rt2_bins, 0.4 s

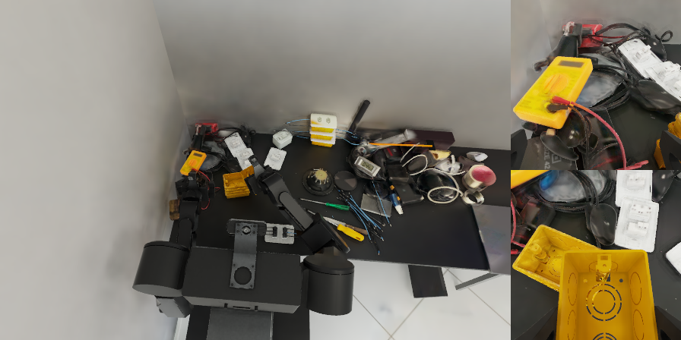R 452 10 179, 56 42 -71, 63 -78 3, 66. L 443 233 143, 94 1 -35, 1 -100 0, 99. Camera -173 -35 1221, 53 3 -85, 7 -100 1

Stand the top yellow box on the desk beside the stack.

0 119 114 128 129 127 70 123 128 128 128 128 128 128 2
